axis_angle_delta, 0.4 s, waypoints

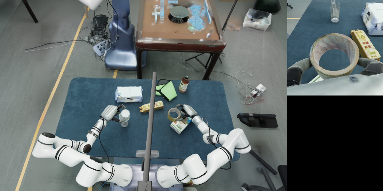R 427 -233 169, -4 82 -58, 100 6 1, 84, tips -6 79 140, -10 150 145, -19 82 91, -37 86 78, -52 84 64. L 363 144 286, 12 -74 -66, 98 -1 19, 59, tips -34 84 131, -33 133 157, -7 83 92, 3 93 75, 22 93 73. Camera -99 -2 1331, 51 1 -86, 2 -100 0

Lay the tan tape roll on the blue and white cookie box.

right position: 0.8 -6.1 -3.1; rotation: -0.22 0.11 -0.97 2.5; gripper: 6.2; thumb: 0.0 0.0 0.0; index: 0.0 0.0 0.0
left position: 0.9 0.1 -4.4; rotation: -0.92 0.38 0.11 0.2; gripper: 5.7; thumb: 0.0 0.0 0.0; index: 0.0 0.0 0.0
